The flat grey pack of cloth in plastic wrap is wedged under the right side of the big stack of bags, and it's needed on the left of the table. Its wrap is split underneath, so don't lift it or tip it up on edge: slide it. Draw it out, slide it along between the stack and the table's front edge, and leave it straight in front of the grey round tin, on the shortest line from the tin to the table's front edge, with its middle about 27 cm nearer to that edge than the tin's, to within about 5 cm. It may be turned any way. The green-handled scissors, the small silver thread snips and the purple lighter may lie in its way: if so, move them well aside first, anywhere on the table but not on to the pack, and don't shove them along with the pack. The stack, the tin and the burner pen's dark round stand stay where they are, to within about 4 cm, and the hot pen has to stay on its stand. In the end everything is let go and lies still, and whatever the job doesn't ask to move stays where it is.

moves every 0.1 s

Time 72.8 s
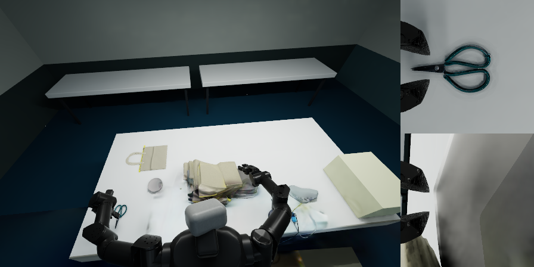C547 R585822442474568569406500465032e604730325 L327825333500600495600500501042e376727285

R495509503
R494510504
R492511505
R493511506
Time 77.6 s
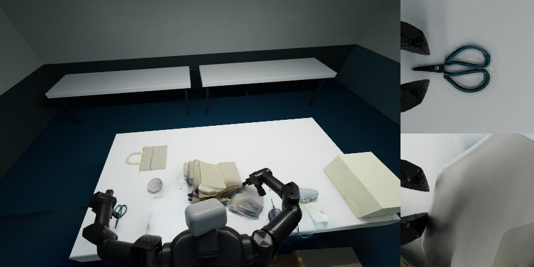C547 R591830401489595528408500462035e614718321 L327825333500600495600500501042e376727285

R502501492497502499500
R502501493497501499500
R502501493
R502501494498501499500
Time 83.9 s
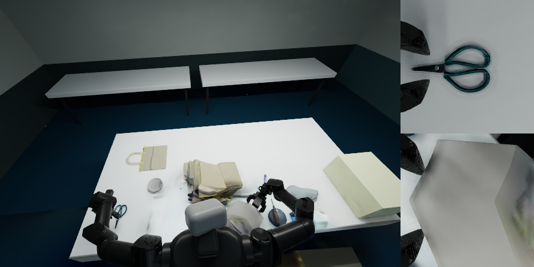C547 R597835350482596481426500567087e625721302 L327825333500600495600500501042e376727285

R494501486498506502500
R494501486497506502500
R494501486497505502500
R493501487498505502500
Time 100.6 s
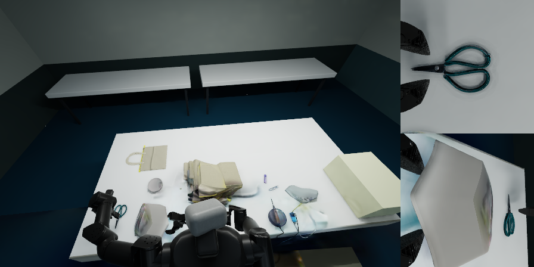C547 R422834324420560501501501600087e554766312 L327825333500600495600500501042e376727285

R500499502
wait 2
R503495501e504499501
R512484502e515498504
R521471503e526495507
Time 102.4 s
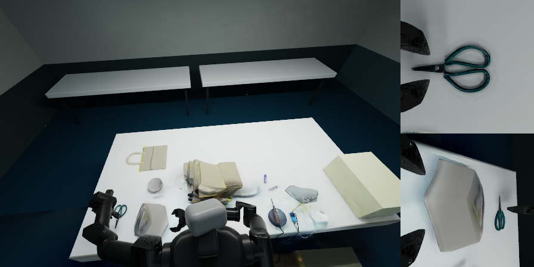C547 R434818325420560501501500600087e568763316 L327825333500600495600500501042e376727285

hold
hold
hold
hold
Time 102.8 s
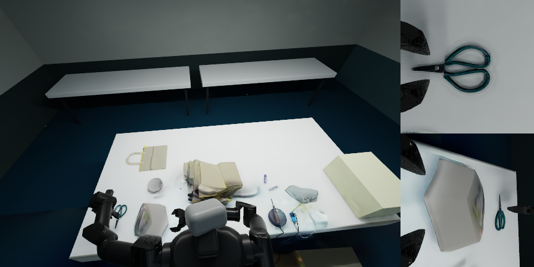C547 R434818325420560501501500600087e568763316 L327825333500600495600500501042e376727285

done
